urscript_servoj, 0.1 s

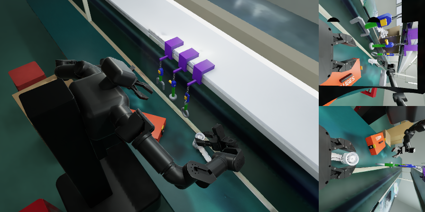R joints -28 -71 44 -80 -40 -16 80, 400 -283 109, -8 81 -58, 100 9 -1, 57. L joints 44 55 22 -144 38 22 -32, 308 122 173, 43 -80 -43, -88 -47 0, 54. Camera -234 -789 1292, 37 54 -76, 82 -57 -1
servoj([-0.4817, -1.2332, 0.7694, -1.3978, -0.7005, -0.2799, 1.3913]) # right
rq_move(121) # right
servoj([0.7702, 0.9580, 0.3759, -2.5122, 0.6657, 0.3861, -0.5570]) # left
rq_move(127) # left

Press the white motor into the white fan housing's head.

servoj([-0.4821, -1.2326, 0.7726, -1.4179, -0.6961, -0.2611, 1.3780]) # right
rq_move(218) # right
rq_move(126) # left
